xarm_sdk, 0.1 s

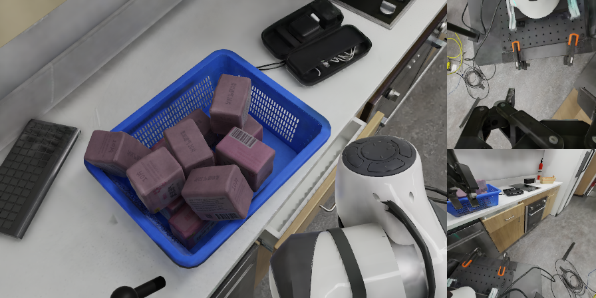R 261 7 165, -25 -20 -95, 11 97 -23, 81. Camera 146 204 851, 49 5 -87, 3 -100 -4
arm.set_servo_cartesian([260.7, 6.9, 165.0, -166.2, -12.9, 170.5])
arm.set_gripper_position(850)

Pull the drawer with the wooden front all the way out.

arm.set_servo_cartesian([267.8, 3.8, 160.4, -166.7, -13.1, 170.1])
arm.set_gripper_position(432)
